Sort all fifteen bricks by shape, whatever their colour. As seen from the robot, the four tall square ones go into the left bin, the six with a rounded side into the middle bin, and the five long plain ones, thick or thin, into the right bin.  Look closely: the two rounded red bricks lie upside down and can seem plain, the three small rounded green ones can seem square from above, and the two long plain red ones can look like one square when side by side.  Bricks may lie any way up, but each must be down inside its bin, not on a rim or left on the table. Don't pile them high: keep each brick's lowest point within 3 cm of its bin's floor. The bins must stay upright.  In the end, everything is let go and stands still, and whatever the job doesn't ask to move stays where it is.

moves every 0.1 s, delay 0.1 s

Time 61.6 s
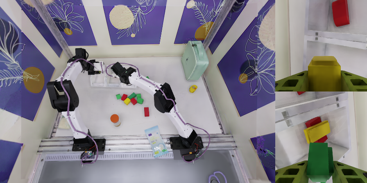C560 R480694395503572569524433570023 L427687405533580550504552415030

R500530498496500498490
R501518497497499499490
R502512497
R502512497497499499490
R503512496497499498490
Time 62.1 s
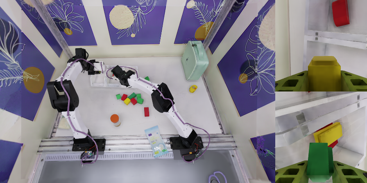C560 R480701396504573568524433570023 L427687405533580550504552415030

R503510496497499499514
R502509496497499499508
R501505497498499499505
hold
hold
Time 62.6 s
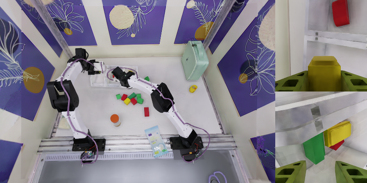C560 R480704394505575566523434572031 L427687405533580550504552415030

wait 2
R500477500502499501500
R500455501504499503500
R507436500504501505500
R514418499504504508500
R514426497504503508500
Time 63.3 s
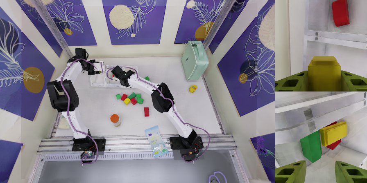C560 R480699395504574567523434572031 L427687405533580550504552415030

R525436495502508510500
R538453494498513511500
R541469493496514509500
R548480490494517510532
R550486488494519511532
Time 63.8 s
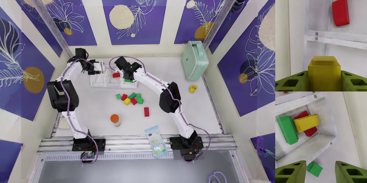C560 R488681395501573568538437567038 L427687405533580550504552415030

R541488487495516510517
R542485489496517512500
R543484489496518513500
R538485490497516511500
R541484491497518512500
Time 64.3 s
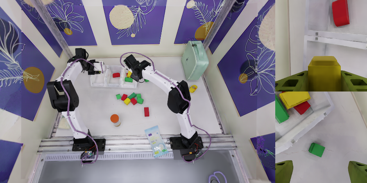C560 R503681392506578562557446562062 L427687405533580550504552415030

R543486489497519512500
R538489488497516510500
R541488488497518510500
R543488487497519511500
R537489487497516509500
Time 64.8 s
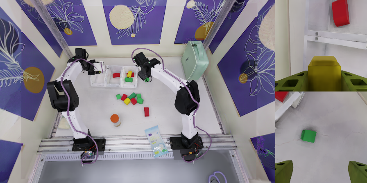C560 R517680391509581558575456550062 L427687405533580550504552415030

R542489486497518509500
R543489486497519510500
R538491485497517509500
R541490485497518509500
R543490485497520509500
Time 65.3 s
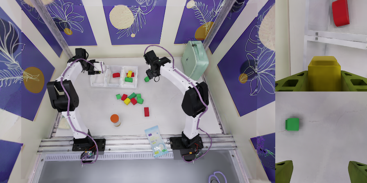C560 R531679389512584553588466533062 L427687405533580550504552415030

R536492484496516508500
R540492484496518508500
R542492483496519508500
R536493482496517507500
R540492482497519507500
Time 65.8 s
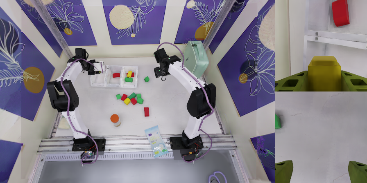C560 R545678388515587548596476513062 L427687405533580550504552415030

R541492481497520507500
R536493482497517506500
R539493482497518506500
R540494480497519507500
R534494480497517506500
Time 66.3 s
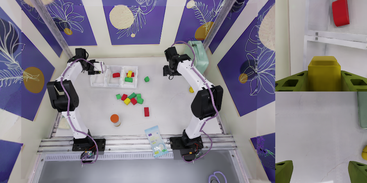C560 R559678386518589542598484492062 L427687405533580550504552415030

R538493480497519506500
R539493480497520507500
R533493481497517506500
R537492480497518506500
R537491480497519506500
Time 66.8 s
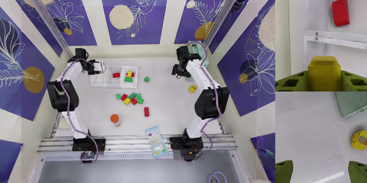C560 R574678384521591536595490469062 L427687405533580550504552415030

R531490482498517505500
R535488482499519505500
R535486484500520505500
R530485486500517504500
R534491487500518504500
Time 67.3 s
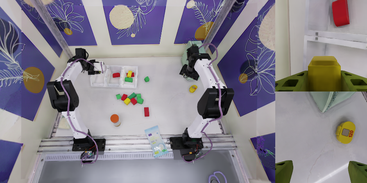C560 R588679380523593528586494449062 L427687405533580550504552415030

R534499486499519504500
R530502486498517504500
R523516488498514503500
R514530490497510503500
R510540492497508502500
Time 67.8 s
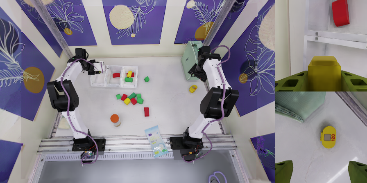C560 R600679377526593525574498432062 L427687405533580550504552415030

R509531495499506502500
R509524501501505501500
R507521503502504500500
R506522502502504500500
R506522500500504501500
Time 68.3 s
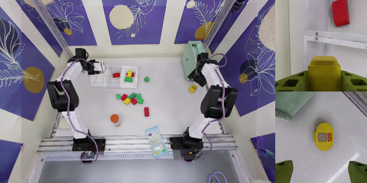C560 R602690375525594522570497429062 L427687405533580550504552415030

R506518500500503500500
R506515501501503500500
R505514499
R505514498
R505513498499503501500
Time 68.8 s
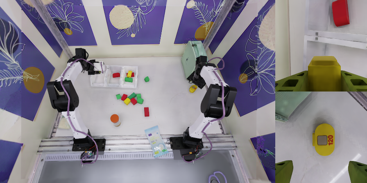C560 R603696376526594522569498428062 L427687405533580550504552415030

R505513498499503501500
R504511498
R503508497
R502507497
R502506496
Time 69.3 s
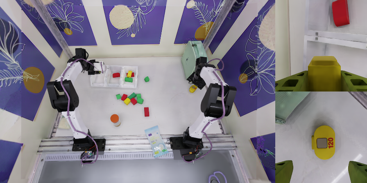C560 R604698376526594522568499427062 L427687405533580550504552415030

R502506496
R502506496
R502506496
R501504497
R500502498
hold
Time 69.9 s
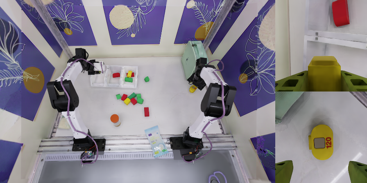C560 R604699375525594521567498426062 L427687405533580550504552415030

hold
R505504507506498495500 L499501512
R511508514512496490500 L497502525
R514517516514494487500 L496511532
R517516521516494485500 L497524529
R515515523515495486500 L498538515496500500490
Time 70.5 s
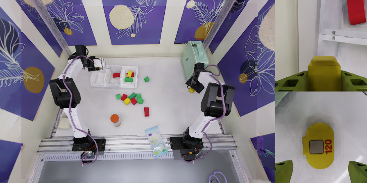C560 R605709374528593524569498427062 L426686413533578553504555416030

R513516523513496489500 L499542507
R510509518508497492500 L499542503
R508504512504498494500 L499545503
R506496508502499495500 L499550503
R506494505501499495500 L500552503
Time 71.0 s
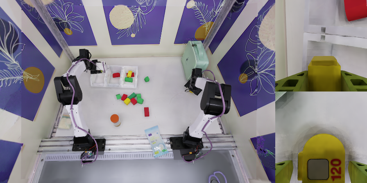C560 R607717378532589533570501429062 L426699415533580550504551414030

R505494503500499495500 L500542504
R505494503500499495500 L499531504
R505494503500499496493 L499519504503500500514
R505495503500499496493 L499513503502500500510
R505495504500499496486 L500512501501500500506
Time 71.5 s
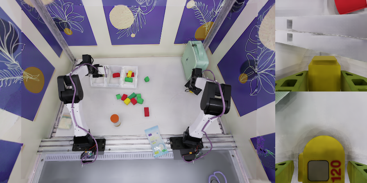C560 R607717378533589533570500429058 L426710415533580550504552415037

R504495504500499496486 L500512500
R503495504501499497486 L500512499
R502495504501499498486 L500513498
R501496505501499499486 L500513497
R500496505502500500486 L500510497
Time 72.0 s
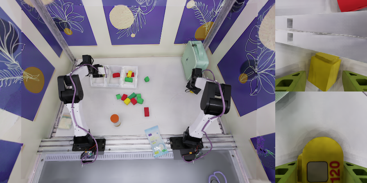C560 R608716377535588532571497430041 L426711416533579552504553416039

R499496505502500500486 L500506498
R499498503501500500493
R500498502501500500493
R501498501501500500493
R500499501
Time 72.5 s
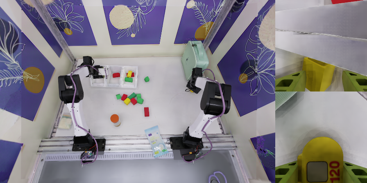C560 R609716378536587533571497430040 L426713416533580551504553415039

L500485500
L500471500
L500457500
L500443501
L500434501
L501430498
L501426496
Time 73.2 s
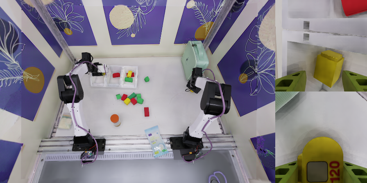C560 R609715378536587533571498430040 L426705417533581549504551414039

L501423494
R500486500 L503426488499496498500
R499471500 L506429482495493496500
R499457499 L510445474490488494500
R499449495 L512459469486483493500
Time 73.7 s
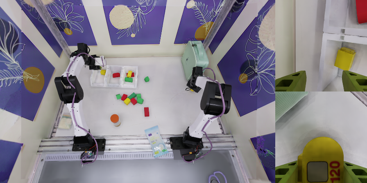C560 R609712380536587534571498430040 L426688418533581549508549413039

R498447491 L516474465483480492500
R497450487496500501490 L518477466483478492500
R489458483494500502490 L516474468485476493500
R482463480494500502490 L514471469486475493500
R468476478494500502490 L513471468486474494510
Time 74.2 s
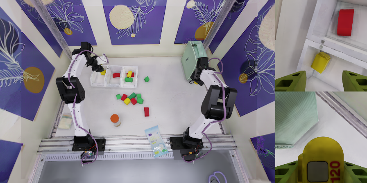C560 R609693383537585538571501430040 L432688409531588537530528409039

R458487477494501501490 L513474467486474494510
R454497478495502501490 L513477467486474495506
R456502478496504501490 L513478467485474495500
R460505476496505500490 L512480465485473496500
R462507474496506500490 L512482465484473497500
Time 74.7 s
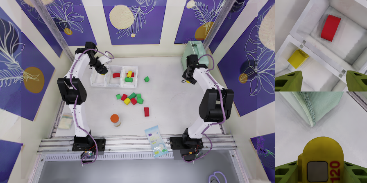C560 R592689382534586538575500433040 L438687402528592529556509418049

R462509473496506500490 L511480465485473498500
R463509473496506499490 L511480465486473498500
R464509474496506499490 L511479466486473499500
R465510474495506499490 L511480465487472500500
R467512474494506498490 L511483464486472501500
